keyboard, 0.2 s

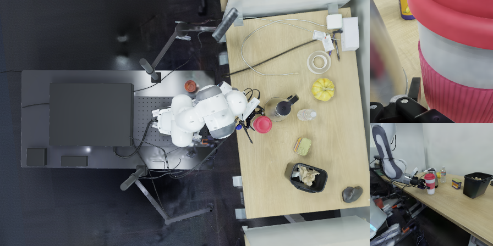R 374 1920 -5, 70 40 -59, -64 0 -77, 88. Camera 1997, -2 100 0, 100 2 0

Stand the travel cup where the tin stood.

> d4 f4 s3
